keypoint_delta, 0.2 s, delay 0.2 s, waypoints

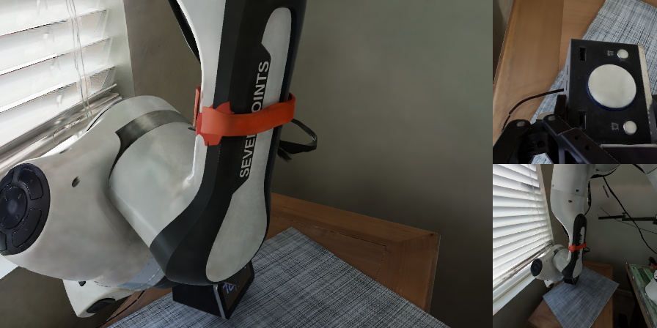R -55 433 489, 34 71 61, 92 -11 -39, 74. Camera 513, 0 48 88, 100 0 0

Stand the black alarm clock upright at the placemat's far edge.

R499502500537494486464503518
